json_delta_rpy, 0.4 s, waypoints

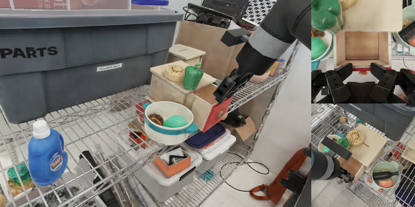R 585 -96 100, 34 2 -94, 8 -100 0, 40. Camera 360 371 346, 62 -60 -51, -65 -75 9

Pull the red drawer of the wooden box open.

{"arm": {"position": {"x": 3.2, "y": -1.2, "z": 15.2}, "rotation": {"roll": -0.2, "pitch": -0.1, "yaw": 0.4}, "grip": 0.51}}
